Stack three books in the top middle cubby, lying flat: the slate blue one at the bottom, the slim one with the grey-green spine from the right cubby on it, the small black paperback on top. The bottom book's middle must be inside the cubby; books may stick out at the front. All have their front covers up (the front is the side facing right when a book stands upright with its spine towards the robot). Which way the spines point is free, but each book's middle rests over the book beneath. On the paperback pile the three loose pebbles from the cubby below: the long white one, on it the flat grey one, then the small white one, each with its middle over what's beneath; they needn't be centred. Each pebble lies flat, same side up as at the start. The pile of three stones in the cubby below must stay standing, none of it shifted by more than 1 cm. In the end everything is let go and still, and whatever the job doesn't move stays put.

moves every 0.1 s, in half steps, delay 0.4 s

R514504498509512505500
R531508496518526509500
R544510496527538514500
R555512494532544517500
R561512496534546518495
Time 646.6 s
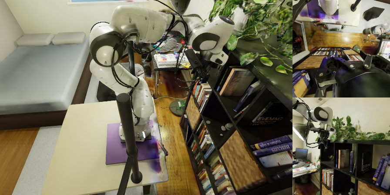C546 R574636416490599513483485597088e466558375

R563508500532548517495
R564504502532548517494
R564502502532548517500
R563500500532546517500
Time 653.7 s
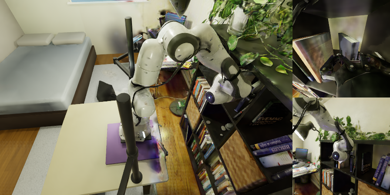C546 R671657417592518535535502406053e532562389

R502498491497500498474
R502498491
R502498491
R502498491
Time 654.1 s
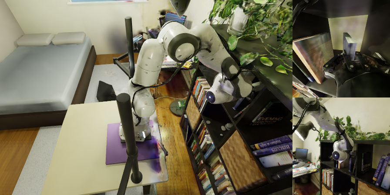C546 R672657417592518535535502406026e533562389

R502498491
R475488483494500505490
R448480475490500513490
R438476472491498515490
R421466472489496524490
R409456473490492530490
R407448479492492534490
R414440487494490534490
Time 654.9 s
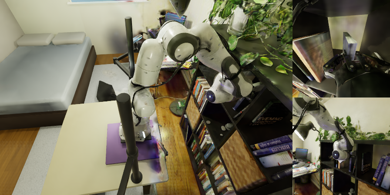C546 R670657416592521534535500406026e531562388

R432444500497492523490
R441448511500492520490
R447454517501492518490
R451456518501492518490
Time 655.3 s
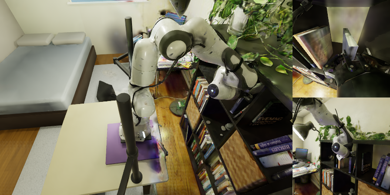C546 R662656409586539533537497407026e524558386

R455460519502494514490
R457462520503494512490
R458462518501494511490
R458462516502494514490
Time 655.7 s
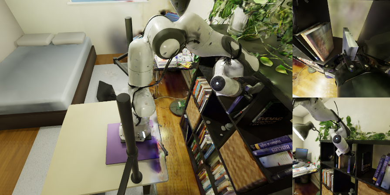C546 R656653407579551534541497409026e517556385

R455462516502496514490
R455462516502496514490
R458464518504498508490
R465468519505500504490
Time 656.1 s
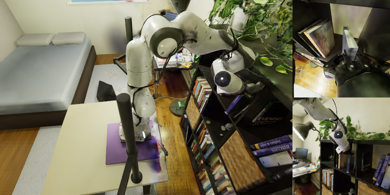C546 R653652406574558534544497410026e515555384

R470468520507500500490
R474468521507500500490
R477468520507500500490
R479468521507500500490
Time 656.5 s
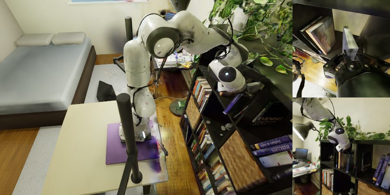C546 R651651406569564534546498411026e512555383

R480468520507500498490
R485470516507500498490
R493474510
R502482501
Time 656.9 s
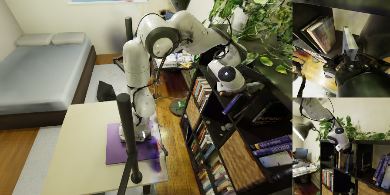C546 R649650406568565534546498411026e510554383

R507490498
R510500497
R510504497
R510504497
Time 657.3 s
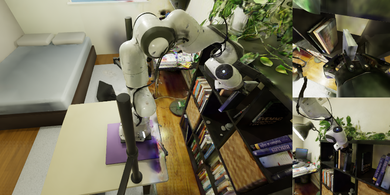C546 R646647409569563536546500411026e507554382

R510504497
R510504497
R510504497
R510504497
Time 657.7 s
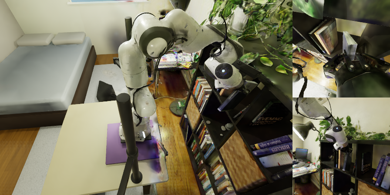C546 R646646409569563536546500411026e506553382

R510504497
R508504499
R507504500
R504504501
R503504500
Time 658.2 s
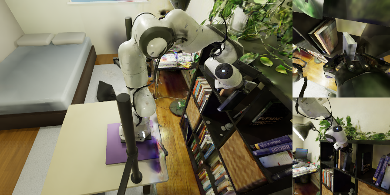C546 R646646408569563536546500411026e506553382

R500506500
R498506499
R498506499
R498506499
